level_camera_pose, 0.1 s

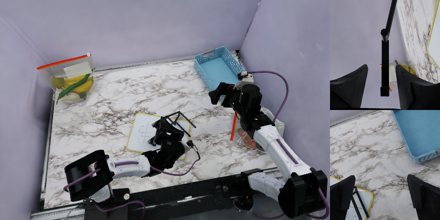R 236 758 493, -27 37 89, 93 35 14, 89. L -20 812 375, 10 25 96, -29 93 -21, 51. Camera 971, -1 88 48, 100 1 0
R559689373473537589593535514089 L495703344510525596471593479051

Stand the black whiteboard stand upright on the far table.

L495705346513525596472594479038
